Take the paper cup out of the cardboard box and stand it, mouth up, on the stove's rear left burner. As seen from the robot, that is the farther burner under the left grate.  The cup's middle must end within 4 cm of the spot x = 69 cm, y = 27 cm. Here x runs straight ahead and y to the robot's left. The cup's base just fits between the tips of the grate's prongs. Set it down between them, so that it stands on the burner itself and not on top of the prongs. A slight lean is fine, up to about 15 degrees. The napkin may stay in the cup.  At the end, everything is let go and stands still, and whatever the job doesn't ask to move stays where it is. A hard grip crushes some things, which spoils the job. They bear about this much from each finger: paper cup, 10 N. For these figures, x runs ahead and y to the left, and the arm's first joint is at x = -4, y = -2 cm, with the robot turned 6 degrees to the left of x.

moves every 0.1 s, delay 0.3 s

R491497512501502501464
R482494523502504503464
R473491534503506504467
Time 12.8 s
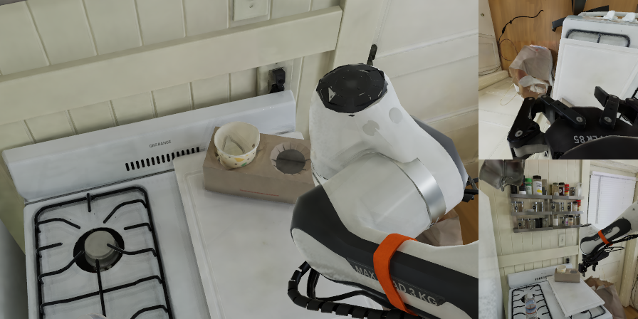C552 R542675353514598511409518461085e583566247

R475493530502505504476
R471494533502506504486
R468495536502507504495
R464493540503508505500
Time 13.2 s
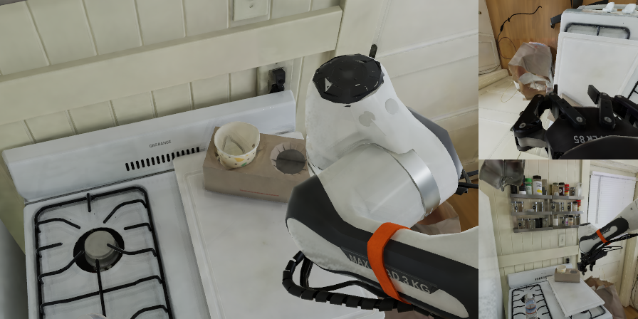C552 R538673360512598514408516465053e581566251

R471495532502506504500
R470496534502506504500
R469496536502507505500
R464495541502508505500
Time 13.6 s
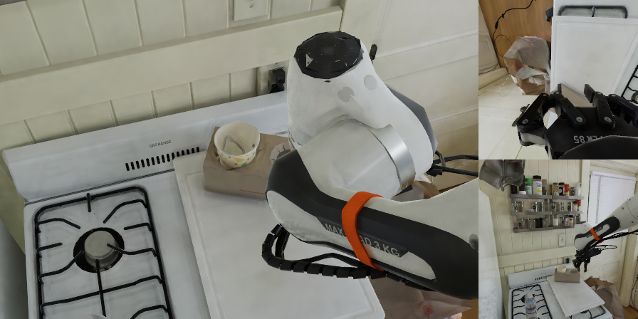C552 R531671368510598516406514470051e578566257

R471497532501506504500
R470499534502506504500
R468500536502507505500
R464499541503508506500
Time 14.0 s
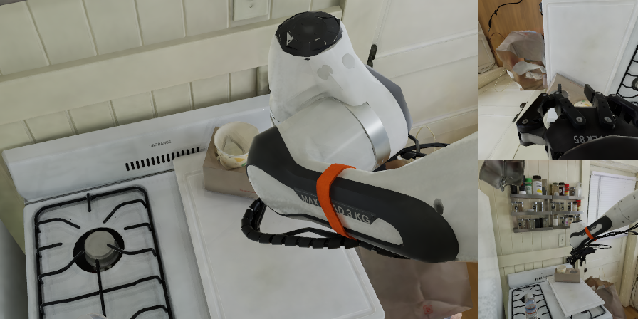C552 R524670376507598518404511475051e574568264

R471499533502506504500
R470501535502506504500
R468503537502506505500
R467503539503507505500
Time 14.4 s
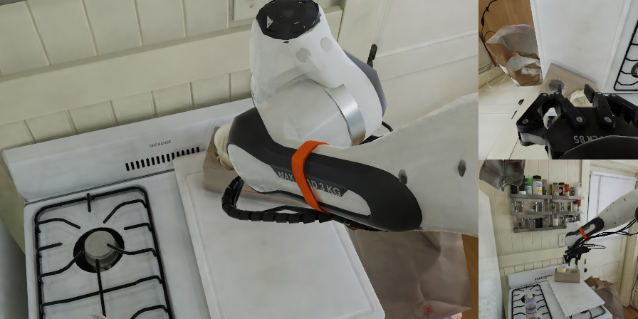C552 R516670386504598521402508481051e569571272

R471503533502506505500
R474503530502506505500
R476503527502506505500
R478502525502506505500
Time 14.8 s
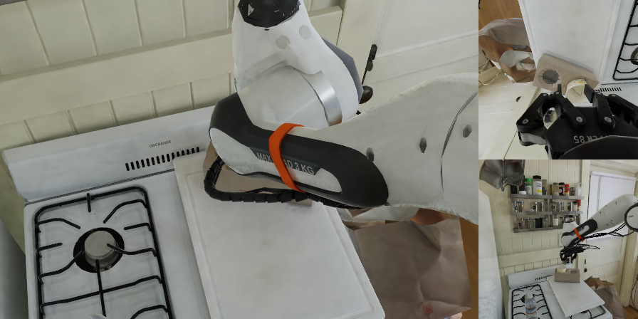C552 R510671394502597523401506486051e566574278

R480501522502506504500
R483501518502505504500
R485500515501504503500
R487500514501503502500
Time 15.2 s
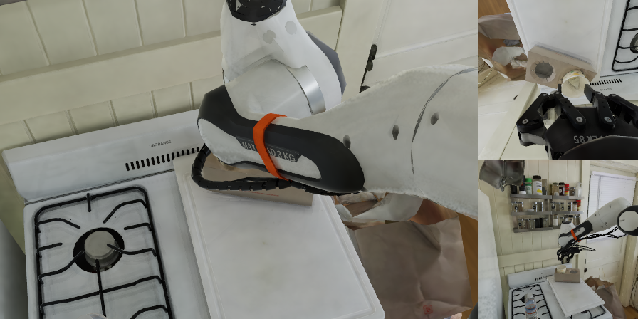C552 R505673400500597525400502491051e563577284

R487500513
R488500513
R490500511
R491499510
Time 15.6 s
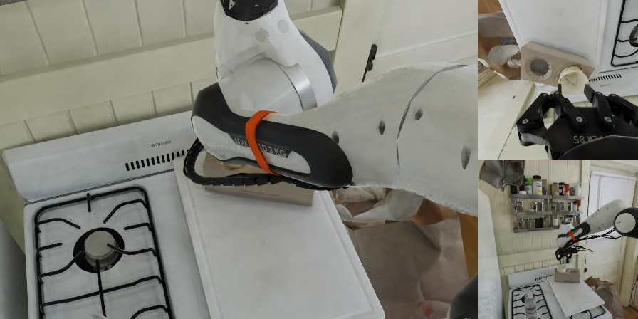C552 R503674402499597526400501492051e562578286

R492499509
R493498508
R494498506
R495498505
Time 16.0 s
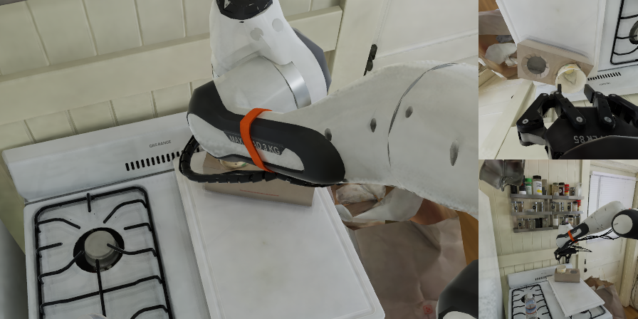C552 R502674404499597526400501493051e561579287

R495498505
R495498504
R496498503
R498499502
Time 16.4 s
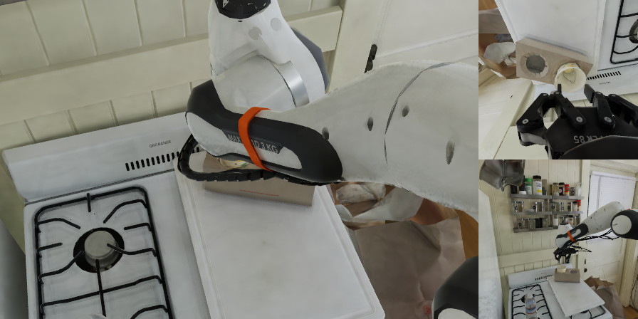C552 R501674405499596526400501493051e560580288

hold
hold
hold
hold
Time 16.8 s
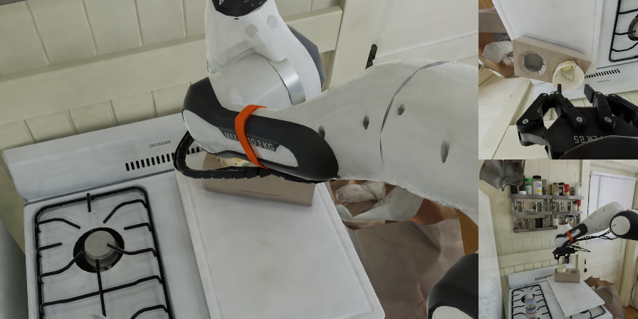C552 R500674406498596526400500494051e560580289

hold
hold
hold
R501510502
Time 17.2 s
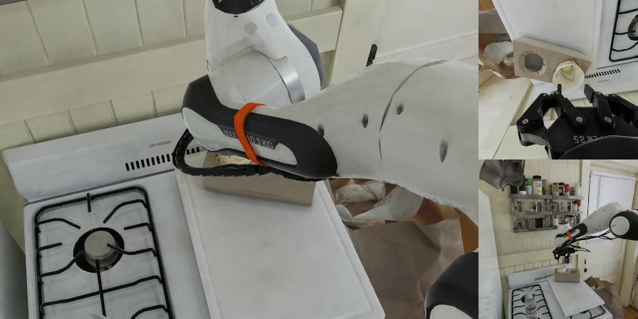C552 R500674406499597526400500494051e559581290

R501521505
R501531509
R500536513
R498533513
R497527512
R497519510
R497513508
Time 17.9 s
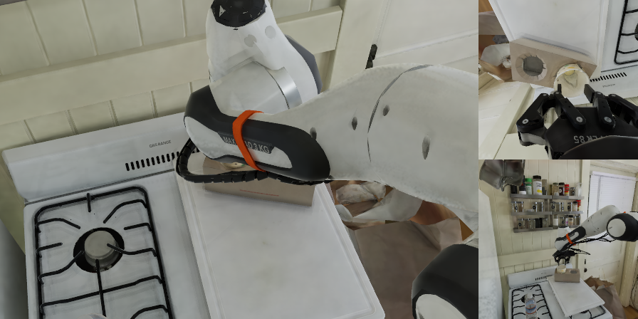C552 R501683407500597524400501495051e558583292

R498508507
R498507506
R499507505
R499509505
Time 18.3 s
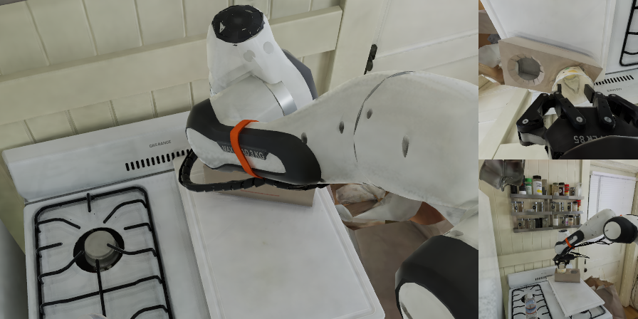C552 R500689408499597524400501494051e557586295

R499510505
R500511504
R499510504
R500510504
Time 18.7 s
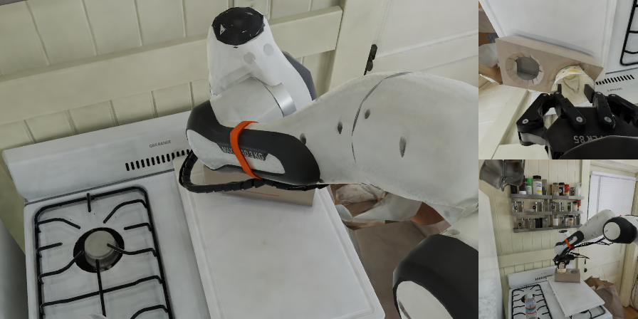C552 R500690409499597524400501494051e557586295

R500511504
R500512504
R500512503
R500513503
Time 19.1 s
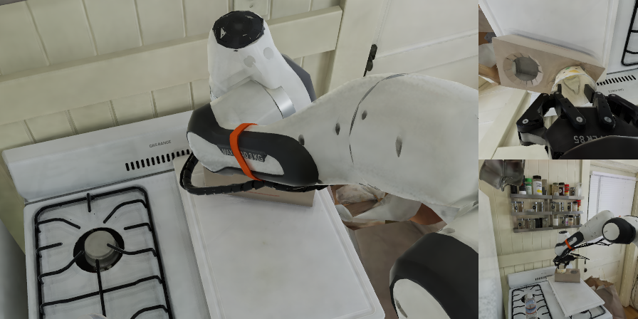C552 R500691409499597525400500494051e556587296

R500514503
R500515503
R500516503
R500518503
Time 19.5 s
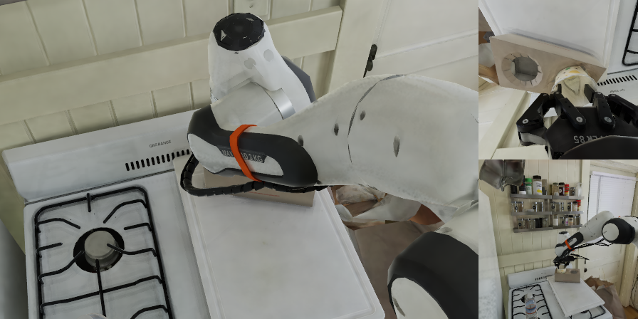C552 R500692410499597525400500494051e556587296

R500517503
R500516502
R500516502
R500516502
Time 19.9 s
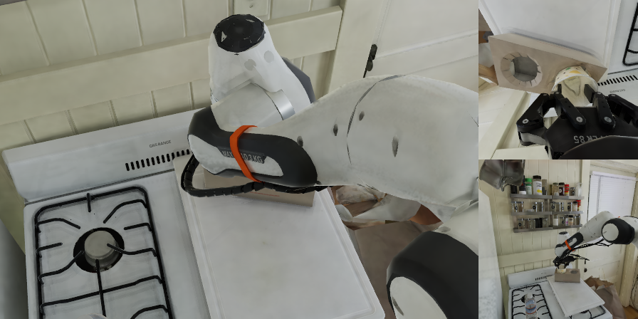C552 R500692410499597525400500494051e556587296

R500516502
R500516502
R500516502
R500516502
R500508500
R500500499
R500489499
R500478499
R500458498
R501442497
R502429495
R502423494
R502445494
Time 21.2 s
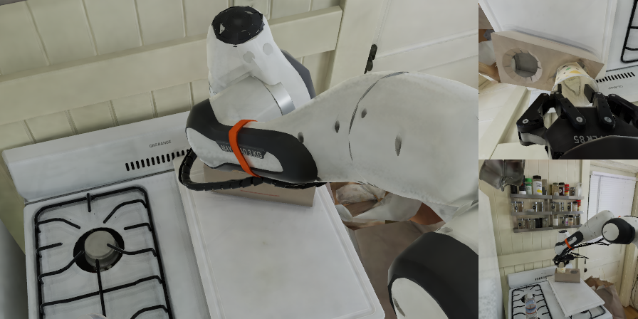C552 R500683411499597526400500495051e557585294

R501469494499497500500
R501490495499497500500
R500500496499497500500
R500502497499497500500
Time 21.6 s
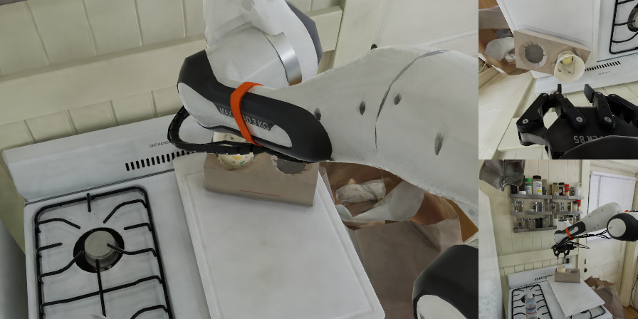C552 R500666411499596526400500496051e559582291

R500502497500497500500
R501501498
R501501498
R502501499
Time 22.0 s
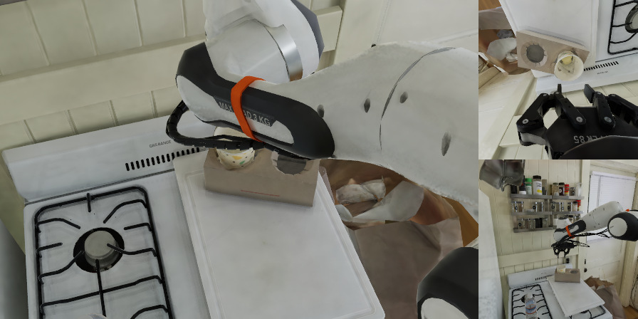C552 R500666410499597526400500495051e559582290

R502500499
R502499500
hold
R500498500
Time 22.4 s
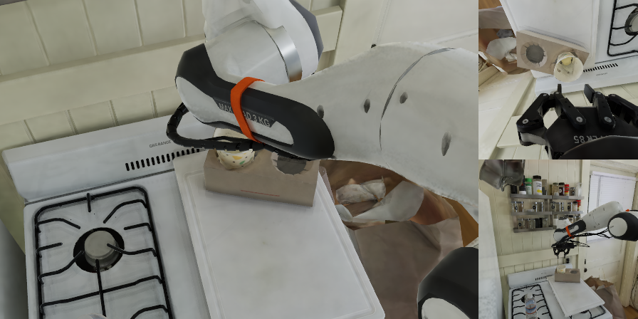C552 R500666410499597525400501494051e559582290

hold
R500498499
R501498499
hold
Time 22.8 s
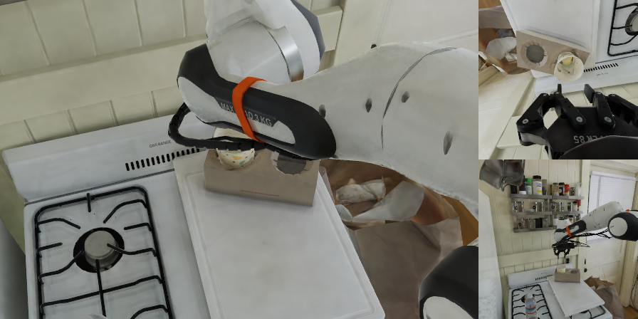C552 R500666410499597526400500494051e559582290

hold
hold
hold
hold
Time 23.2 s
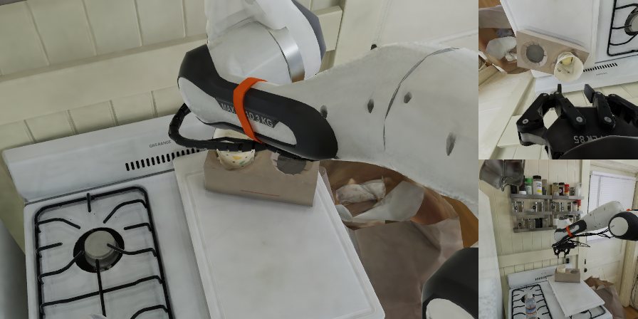C552 R500666410498597526400500494051e560581290

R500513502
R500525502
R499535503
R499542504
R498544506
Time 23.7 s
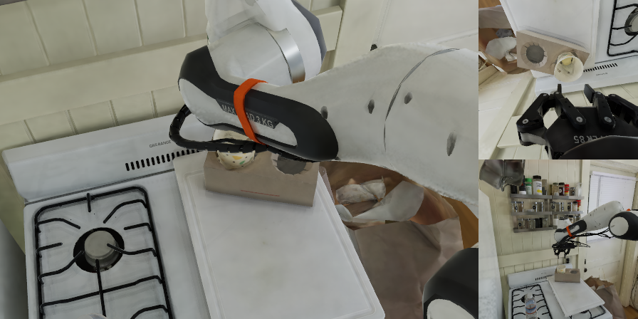C552 R500668409498597526400500493051e560582290

R499545506
R499538507
R500531507
R500522507
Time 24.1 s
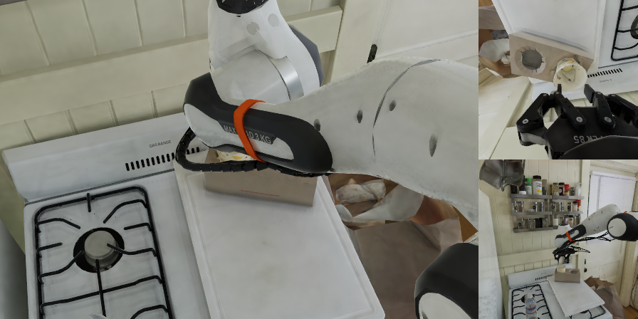C552 R500681408497597525400499492051e559583292

R500517507
R500513507
R500512507
R500511507
